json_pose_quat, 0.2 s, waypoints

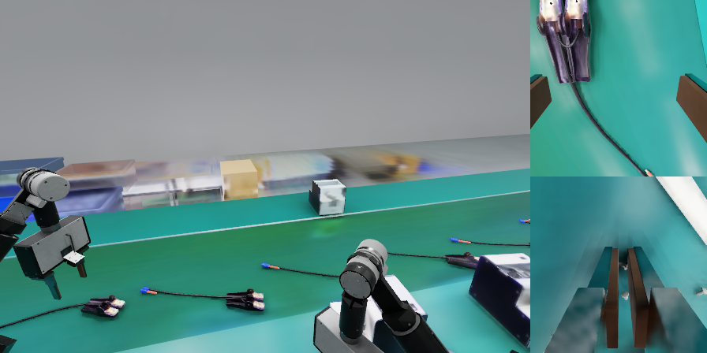R 469 -153 12, 0 0 -100, 82 58 0, 5. L 648 524 146, 0 0 -100, -99 17 0, 70. Base. Camera 117 -1 626, 94 1 -34, 0 -100 -2
{"right": {"position": [0.469, -0.153, 0.012], "rotation": [0.000, 0.459, 0.888, 0.000], "gripper": 0.005}, "left": {"position": [0.648, 0.524, 0.146], "rotation": [0.001, 0.645, -0.764, 0.000], "gripper": 0.070}, "base": [0.000, 0.000, 0.000]}

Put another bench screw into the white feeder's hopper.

{"right": {"position": [0.468, -0.154, 0.019], "rotation": [0.000, 0.475, 0.880, -0.001], "gripper": 0.000}, "left": {"position": [0.649, 0.524, 0.146], "gripper": 0.069}}
